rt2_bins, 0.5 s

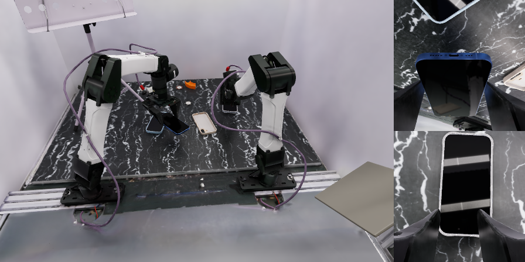R 455 -250 53, 83 -12 -54, -13 -99 1, 46. L 294 44 91, -2 1 -100, 64 -77 -2, 71. Camera -503 -10 719, 75 -6 -66, -9 -100 0

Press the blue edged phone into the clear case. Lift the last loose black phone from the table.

0 138 129 133 127 128 130 0 128 129 129 129 129 129 92
